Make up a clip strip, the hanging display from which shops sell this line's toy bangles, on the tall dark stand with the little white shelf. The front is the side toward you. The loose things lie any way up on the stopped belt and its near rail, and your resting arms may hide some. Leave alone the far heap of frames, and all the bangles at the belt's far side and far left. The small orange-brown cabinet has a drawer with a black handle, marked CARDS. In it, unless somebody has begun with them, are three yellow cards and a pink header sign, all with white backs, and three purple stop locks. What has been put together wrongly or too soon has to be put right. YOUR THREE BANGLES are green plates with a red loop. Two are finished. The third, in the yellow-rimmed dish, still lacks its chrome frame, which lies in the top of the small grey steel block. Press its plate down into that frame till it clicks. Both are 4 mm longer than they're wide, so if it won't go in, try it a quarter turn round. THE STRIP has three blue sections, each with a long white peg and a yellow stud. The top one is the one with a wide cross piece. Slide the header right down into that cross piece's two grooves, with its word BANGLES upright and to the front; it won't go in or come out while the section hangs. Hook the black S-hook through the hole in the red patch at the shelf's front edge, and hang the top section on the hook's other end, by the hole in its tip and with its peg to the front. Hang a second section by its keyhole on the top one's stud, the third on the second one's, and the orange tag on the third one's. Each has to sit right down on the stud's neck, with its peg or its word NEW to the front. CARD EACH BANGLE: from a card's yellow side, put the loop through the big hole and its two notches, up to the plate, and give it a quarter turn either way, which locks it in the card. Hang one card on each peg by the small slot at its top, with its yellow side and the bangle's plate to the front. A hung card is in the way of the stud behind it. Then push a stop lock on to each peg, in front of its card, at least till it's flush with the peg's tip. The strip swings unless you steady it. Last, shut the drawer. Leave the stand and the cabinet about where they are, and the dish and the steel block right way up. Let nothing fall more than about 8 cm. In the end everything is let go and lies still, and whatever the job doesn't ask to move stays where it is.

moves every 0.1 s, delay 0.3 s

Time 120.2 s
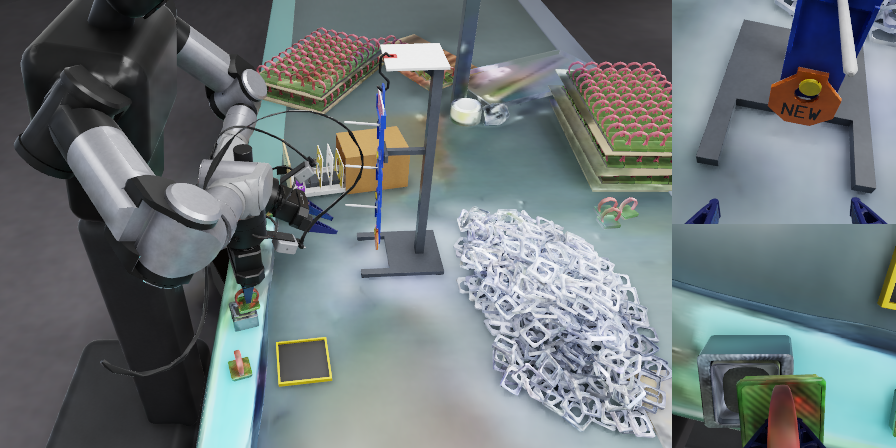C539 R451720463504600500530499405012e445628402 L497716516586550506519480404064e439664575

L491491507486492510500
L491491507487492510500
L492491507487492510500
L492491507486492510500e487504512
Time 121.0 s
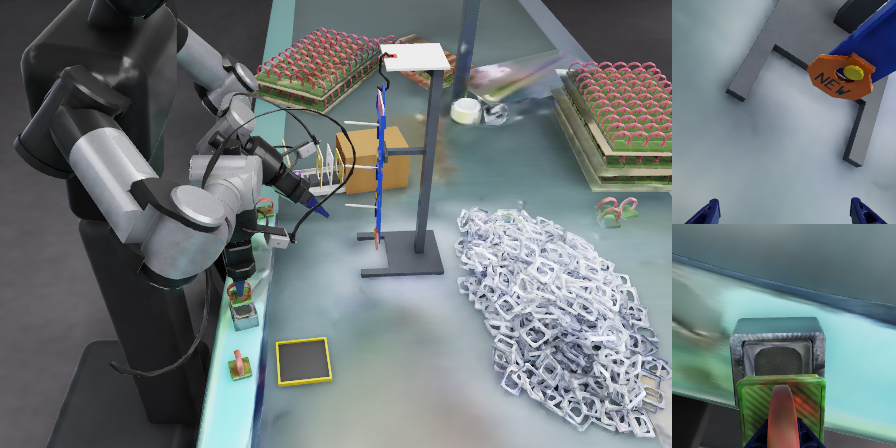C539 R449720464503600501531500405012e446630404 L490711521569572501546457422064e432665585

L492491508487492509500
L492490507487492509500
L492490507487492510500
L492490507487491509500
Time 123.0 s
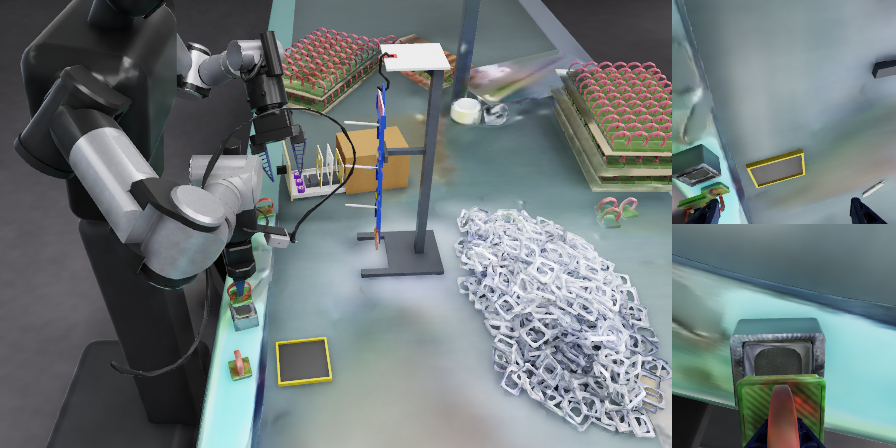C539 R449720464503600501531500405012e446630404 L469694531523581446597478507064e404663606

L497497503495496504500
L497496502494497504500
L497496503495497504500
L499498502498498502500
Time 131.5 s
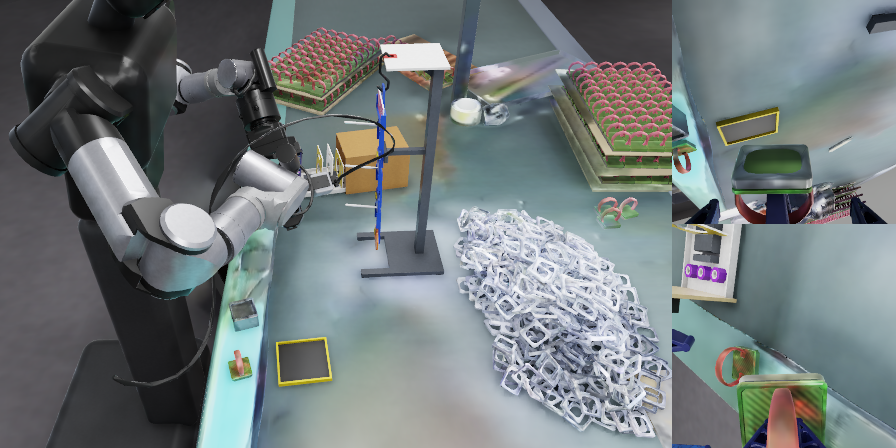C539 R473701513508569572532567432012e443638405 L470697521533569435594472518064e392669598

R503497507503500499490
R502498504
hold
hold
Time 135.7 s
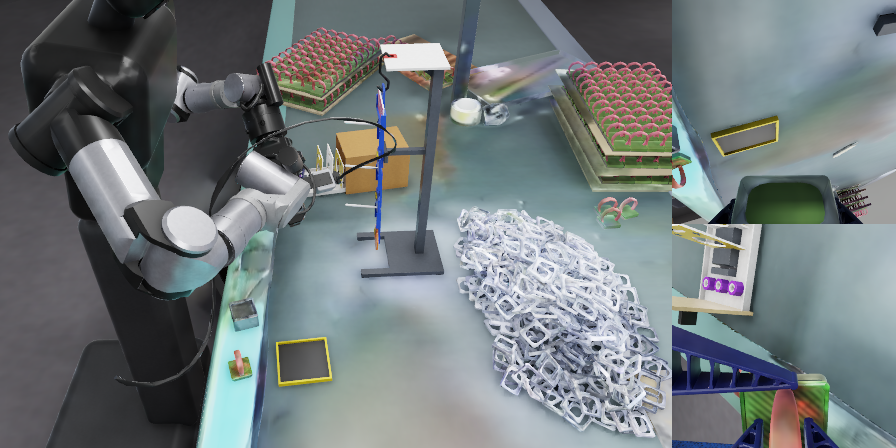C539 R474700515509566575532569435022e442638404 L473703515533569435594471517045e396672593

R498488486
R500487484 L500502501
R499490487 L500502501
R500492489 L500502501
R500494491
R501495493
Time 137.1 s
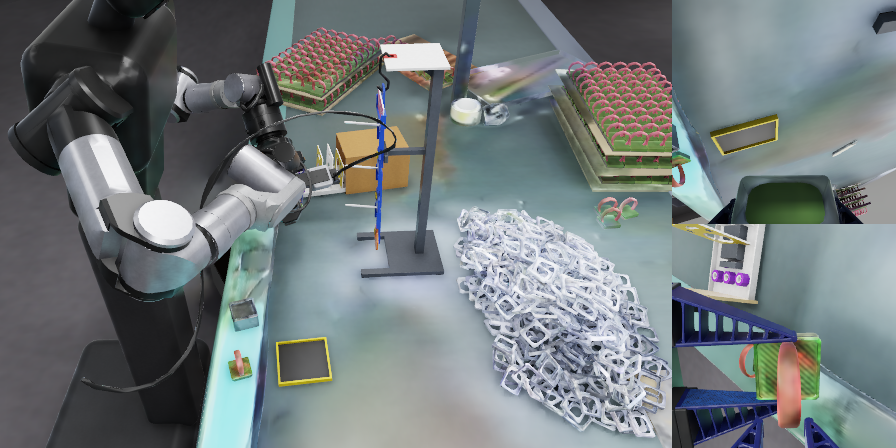C539 R472691506508566575532570436026e438631398 L474703514533569435594471517045e396671594

R501499500500499499515 L501500501515531470490
R501500500500499499510 L500500500515531471490
R501500500500500500514 L501499500514531471490
R500500500500500500510 L500499500514531471490
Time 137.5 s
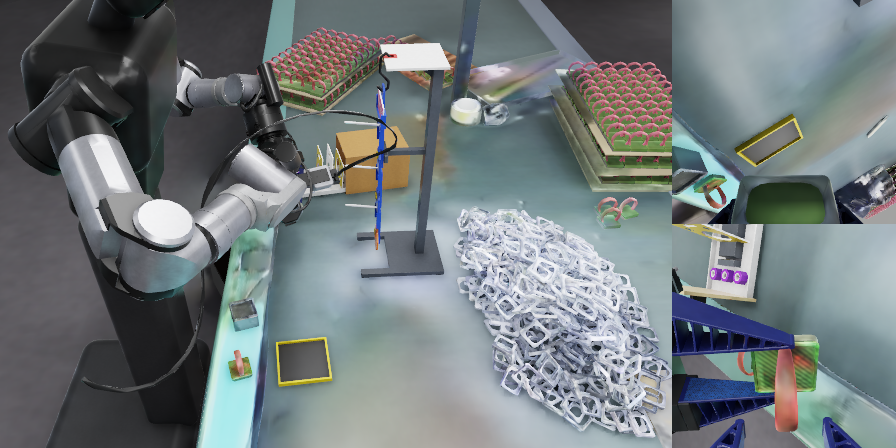C539 R472691506508566575533569436044e438631398 L473703514533568435580443481044e399668599

R500500499500500500505 L500499500515531470490e513489511
L500499499515531470490e512490509
L500498499514531470490
L500499500514531470490
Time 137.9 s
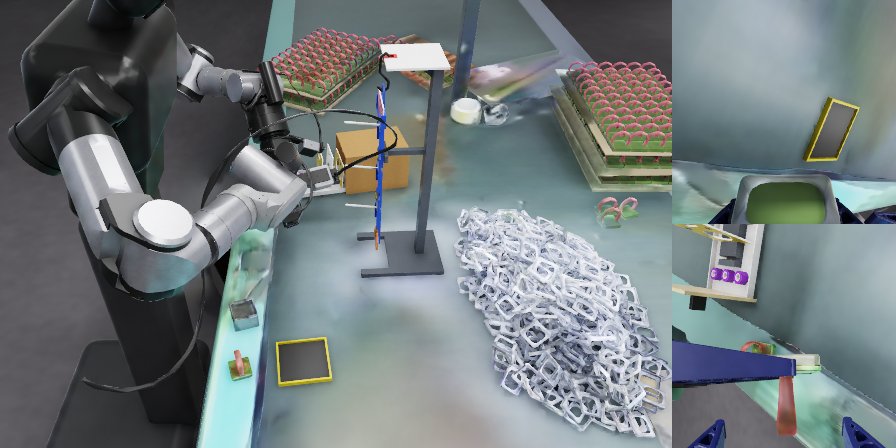C539 R472691506508566575533569436057e438631398 L473703514533569435529427438044e406662606

L500499500515531471490
L500499499515531471490
L500498499514531470490
L499499500514531470490
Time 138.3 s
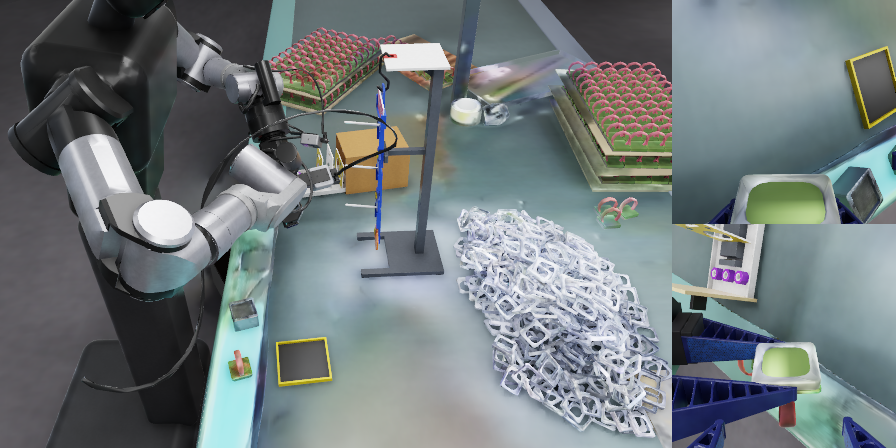C539 R472691506508566575533569436057e438631398 L473703514532569435465445424044e411657610

L499499500515531470490
L499499499515531470490e509489505
L499499499514531471490e508489505
L500499500514531471490
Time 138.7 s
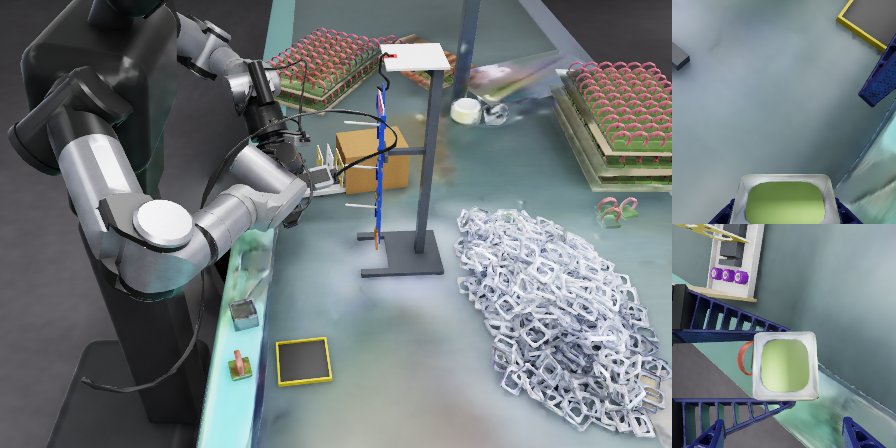C539 R472691506508566575533569436057e438631398 L473703514533569435417489446044e416650614

L500499500508517483490
L499499500502504496490
hold
hold
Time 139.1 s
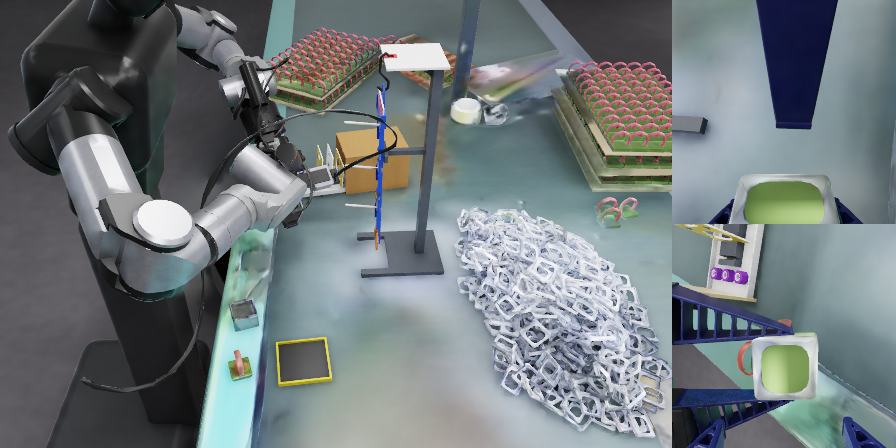C539 R472691506508566575533569436057e438631398 L474703514533568435406530483044e419646616

hold
R501508508
R502514514502501500500
R500514516503501501500
R500509508
R500506508
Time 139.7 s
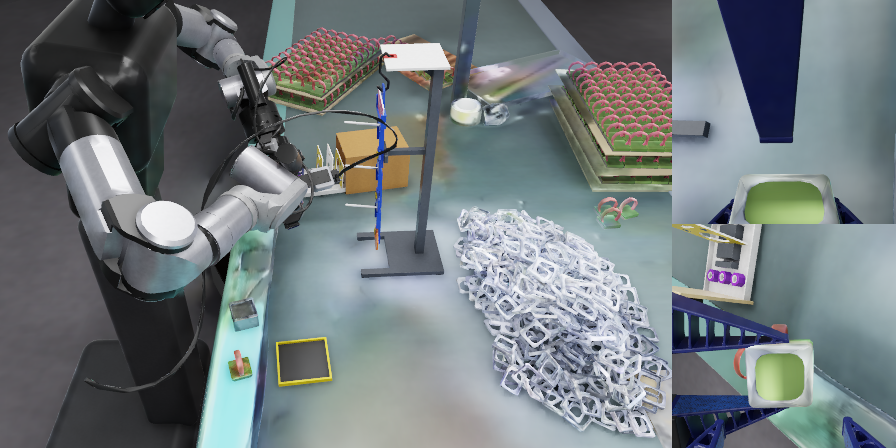C539 R473694509508565575533570436057e439633399 L473702514533568435406530483044e419645616

R501507509
R500507509502500501500
R501506507
R500504504
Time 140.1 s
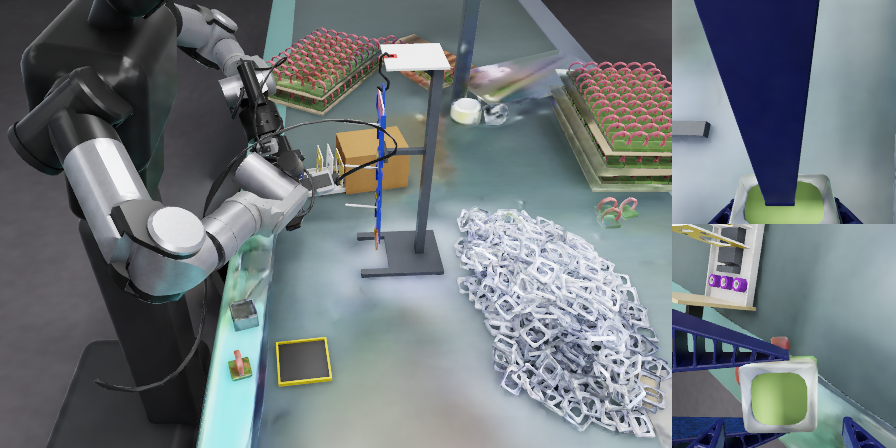C539 R473698512508564576532570437057e440637402 L473702514533568435406530484044e419645616

R499503505
R500504506
R500504507
R500504507
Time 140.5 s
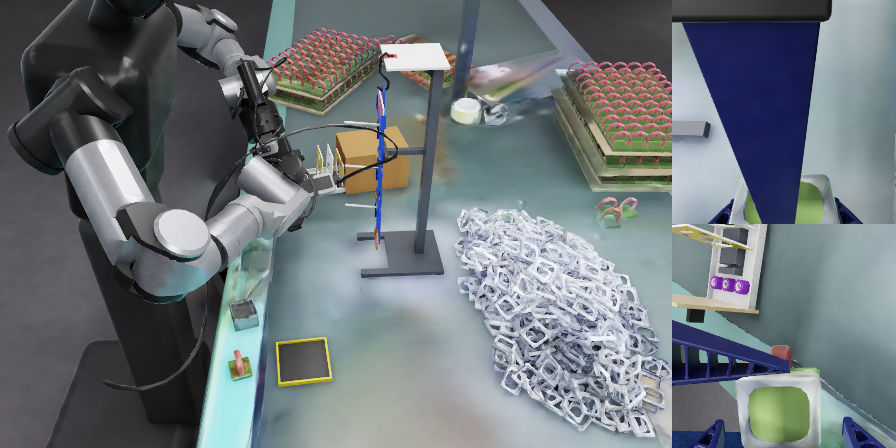C539 R474699514508563577532571438057e440639404 L473702514533568435406530484044e419645616

R500502505
R500501502500500500471
R500500501500500500471
R499500501500500500483
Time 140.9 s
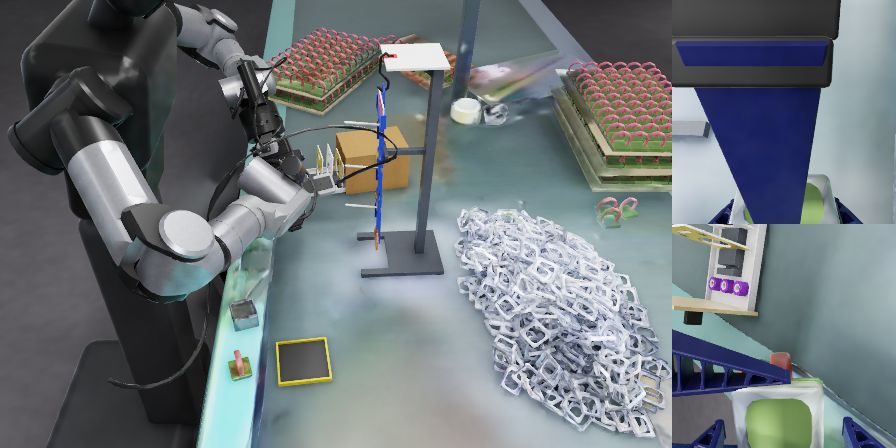C539 R474701516508563577532572438057e441640405 L473702514533568435406530484044e419645616

R500501500500500500489
R500501500500500500489
R500501500500500500489
hold
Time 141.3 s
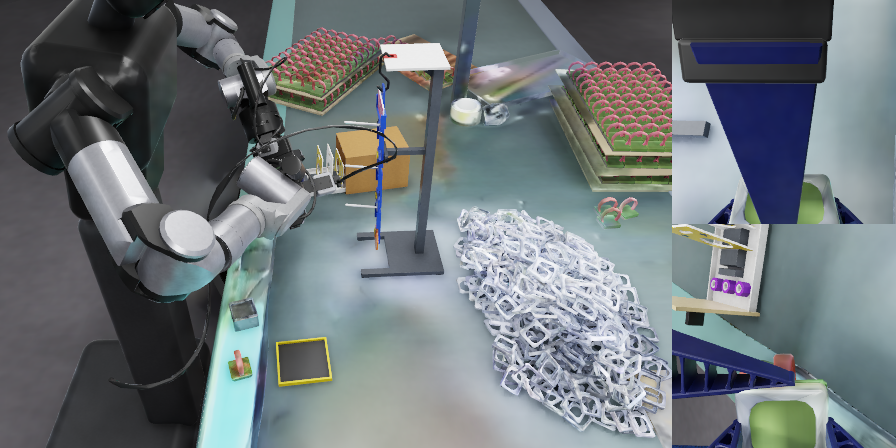C539 R474701516508563577532572438041e441640405 L473702514533569435406530484044e419645616

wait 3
L500500499500500500514
hold
L500500499500500500496
R499498501 L500501500500499501487
R499498501 L500501500500499501492
hold
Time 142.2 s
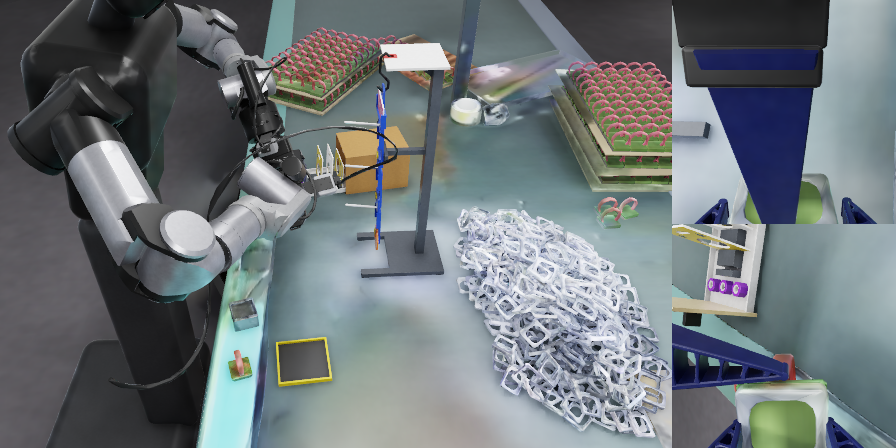C539 R474701516508563577531572438041e441640405 L473702514533568435406530484052e419645616

hold
hold
L500500501500500500510
L500500501500500500510
L501500501500500500507
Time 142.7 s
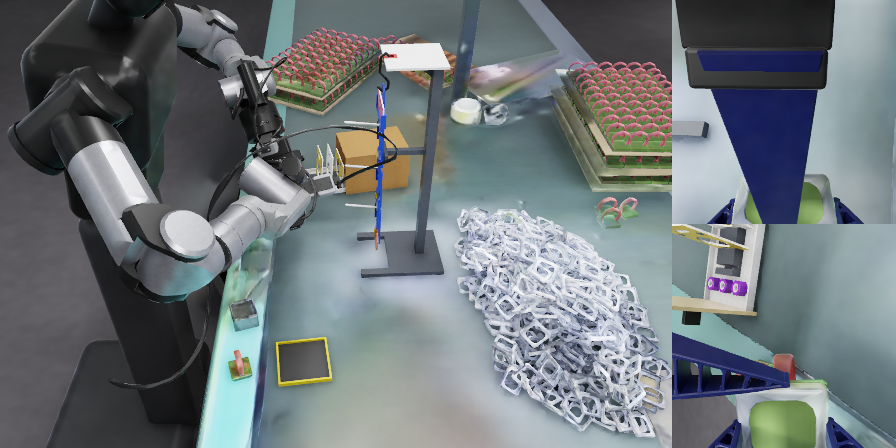C539 R474701515508564577532571437041e441640405 L473702514533569435406529483045e419646616

hold
hold
hold
hold
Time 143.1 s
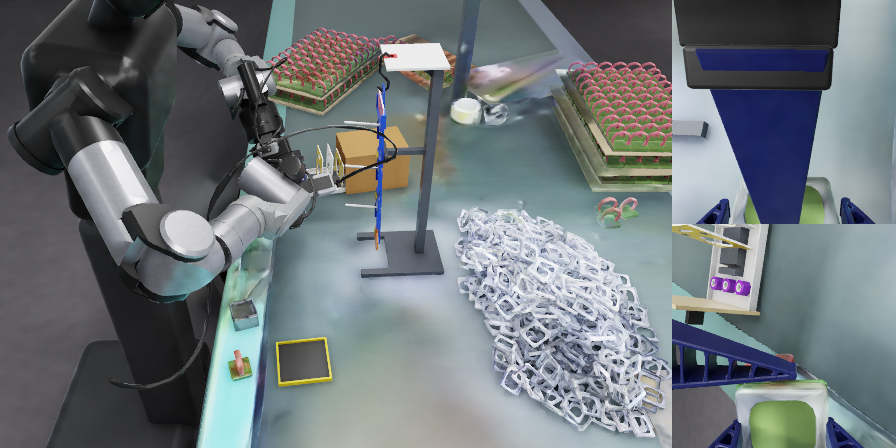C539 R473701516508563577532572438041e441640405 L473703514533569435406529483055e419644617

L495490509
L490480519
L493482526500495501500
L497488529499489503500
L501498528499485504500
L504504527499483505500
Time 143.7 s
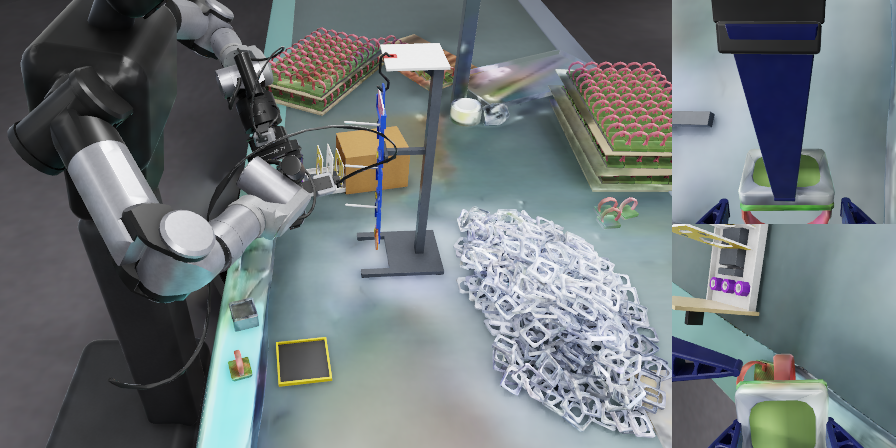C539 R474701516508563577532572438041e441640405 L471697521535569436406529480055e415638621

L504506527499482506500
L506506527500482506500
L506507527500482506532
L506506527499482505532e483507499
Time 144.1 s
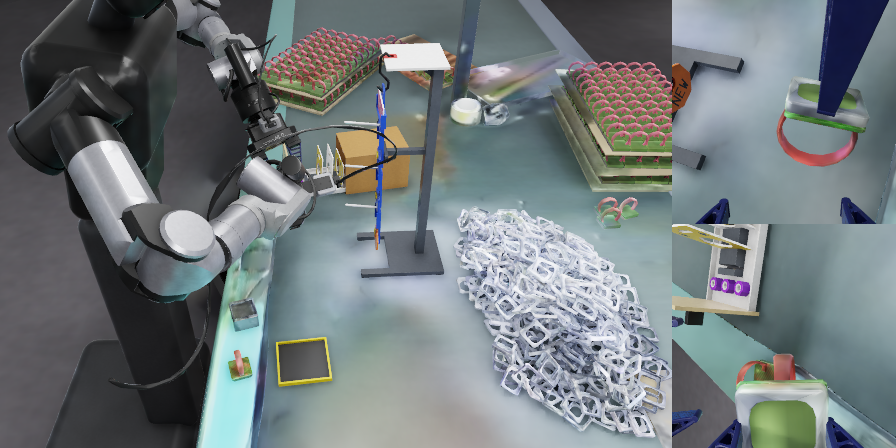C539 R474701516508563577532572438041e441640405 L473697533544571445412521457055e407634625

L505506526499482505519e483509498
L506506526499481505500
L506506526499481505500
L505505526499482506500
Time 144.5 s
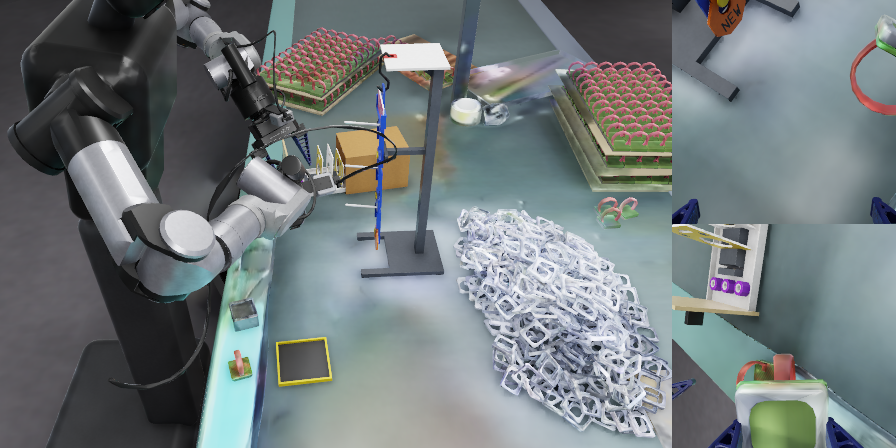C539 R474701516508563577532572438041e441640405 L475700545552574458426514434086e401636625

L506505526499482506500
L506506527499481505500
L506507527499481505500
L506507527499482505500
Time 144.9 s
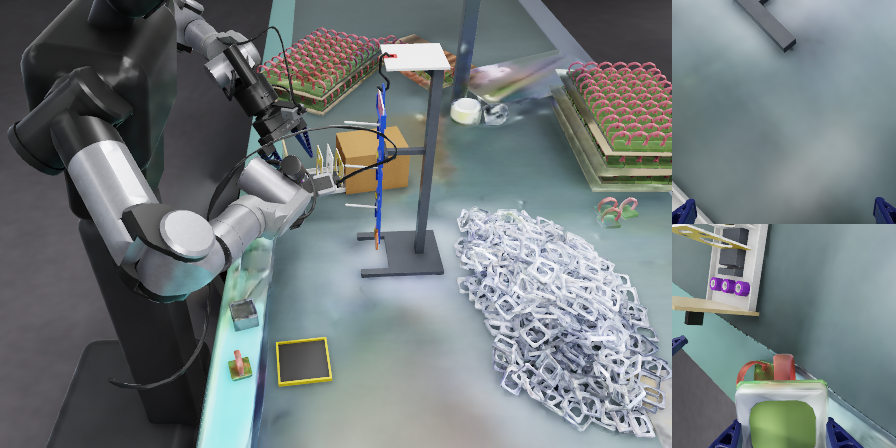C539 R474701516508563577532572438041e441640405 L478702556555578472446508416086e398638624

L506506526499482505500
L506506526499481506500
L507505526499482505500
L507505527499482505500
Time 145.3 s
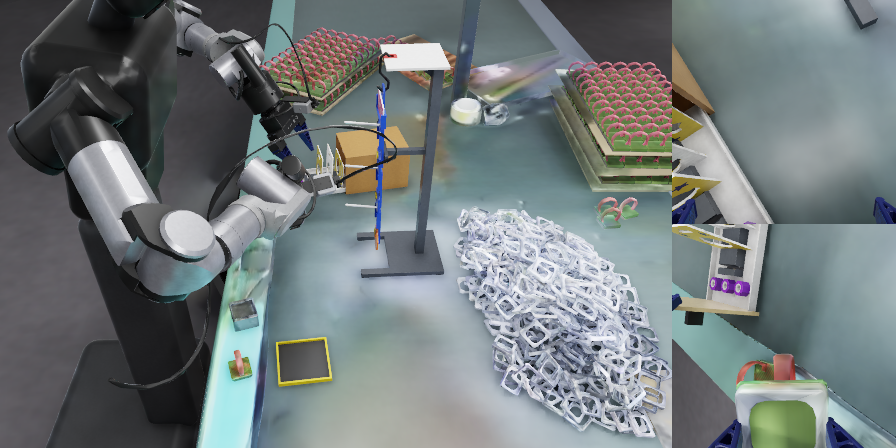C539 R474701516508563577532572438041e441640405 L480705568555582486470504405086e398641623

L505506525499483505500
L505504520499486504500e504510494
L504504515499489503500e503510494
L503502508499493502500
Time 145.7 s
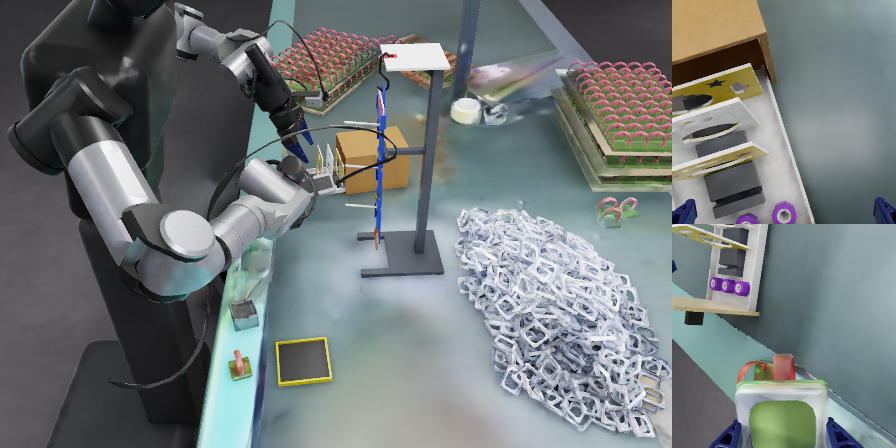C539 R474701516508563577532572438040e441640405 L482707579550586499496501400086e399644622

L502502507499494502500
L502502508499494502500
L502502508500494501500
L502502506500495501500
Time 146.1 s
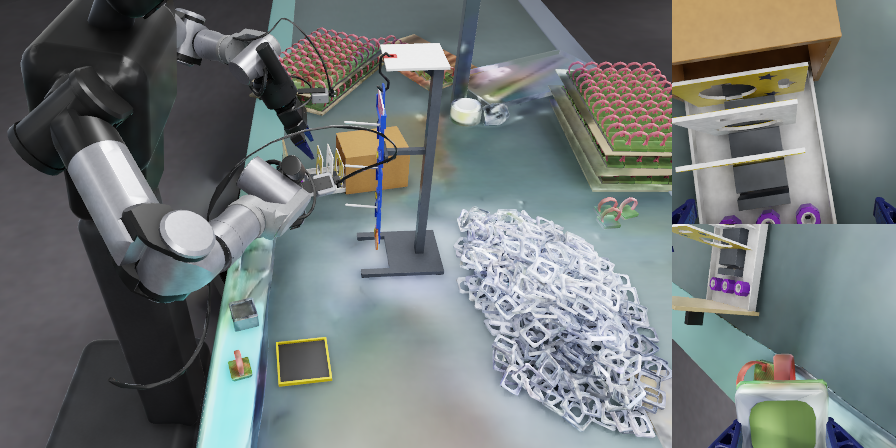C539 R474701516508563577532572438040e441640405 L483708584547588504508500400086e401646620

L501502505499496501500
L500502505499496502500
L500502505500496502500
L501502505500496501500
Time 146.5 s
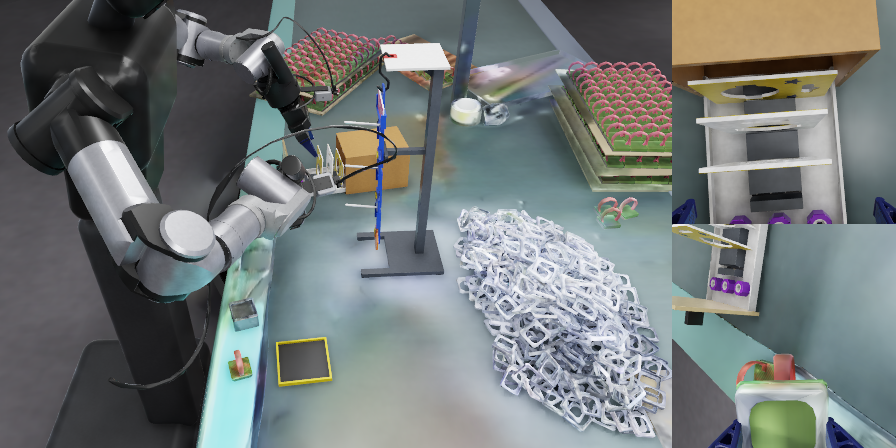C539 R474701516508563577532572438040e441640405 L484709587545589507515500401086e402647620

L501502502
hold
hold
hold
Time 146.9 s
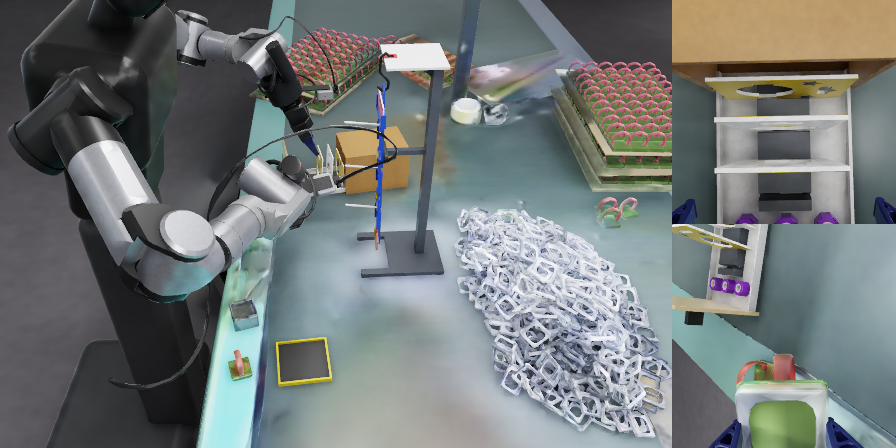C539 R474701516508563577532572438040e441640405 L485709589543590509520500402086e403647619

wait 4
L503510501
L507519502
L506518501
L505512501
L504509501
